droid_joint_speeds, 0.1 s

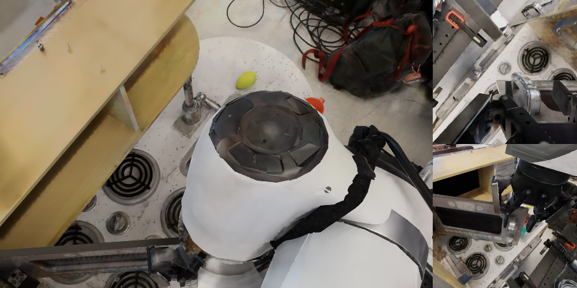R joints 17 -15 -1 -148 11 138 56, 423 147 393, 4 18 -98, 73 67 15, 50. Camera 363 206 970, 23 -34 -91, -82 -57 0

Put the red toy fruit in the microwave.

[-0.05, -0.25, -0.33, 0.16, -0.12, -0.48, -0.85, 0.43]
